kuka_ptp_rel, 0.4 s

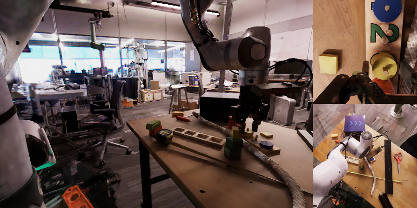R joints -5 35 -5 -98 3 134 -71, 671 -109 38, 1 -1 -100, -86 51 -2, 45. Camera 69 -308 265, 62 75 -22, 77 -64 -3

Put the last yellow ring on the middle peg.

PTP_REL {A1 0.36, A2 -4.17, A3 -0.41, A4 0.86, A5 -0.62, A6 -5.95, A7 0.48}
GRIP(64.8)
